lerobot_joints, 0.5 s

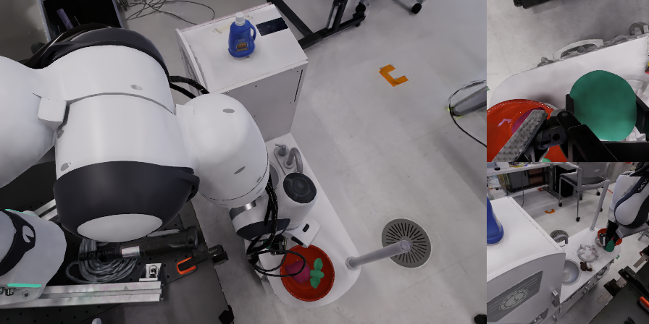R joints -8 64 -3 -106 -8 165 11, 514 -97 133, -12 -6 -99, 21 97 -8, 56. Camera 379 -239 1046, 14 39 -91, 94 -34 0
{"j1.pos": -7.5, "j2.pos": 64.0, "j3.pos": -2.7, "j4.pos": -106.5, "j5.pos": -7.7, "j6.pos": 164.7, "j7.pos": 10.9, "grip.pos": 64}

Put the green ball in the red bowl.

{"j1.pos": -12.6, "j2.pos": 59.9, "j3.pos": -2.5, "j4.pos": -105.0, "j5.pos": -12.9, "j6.pos": 162.5, "j7.pos": -2.3, "grip.pos": 18}
